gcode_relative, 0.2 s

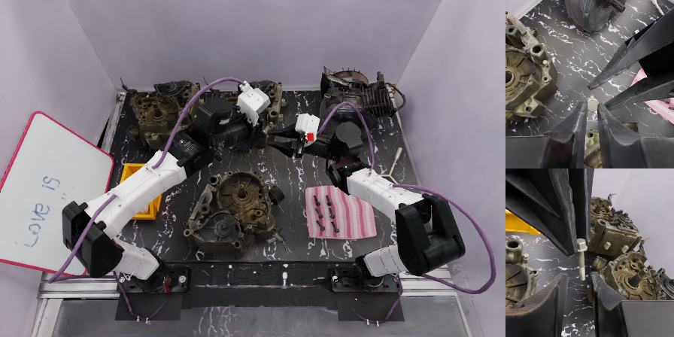R 321 -35 268, 26 96 7, 89 -27 37, 24. L 316 -3 297, 60 -71 -36, -76 -65 0, 9. Camera -183 18 949, 51 0 -86, 0 -100 0

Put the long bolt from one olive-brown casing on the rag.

T1 G91 G1 X0.3 Y1.4 Z0.0 A0.0 B0.0 C0.0 S24.1
T2 G91 G1 X0.1 Y0.6 Z0.2 A0.0 B0.0 C0.0 S0.0
